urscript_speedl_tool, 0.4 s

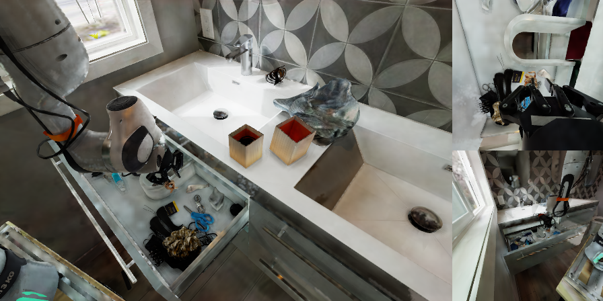R -217 599 472, 9 99 12, 67 -15 72, 34. Camera 448, -4 71 71, 100 6 0

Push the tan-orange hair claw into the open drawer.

speedl(in_tool([0.006, 0.003, 0.079, 0.00, 0.00, -0.01]), a=5)
rq_move(156)
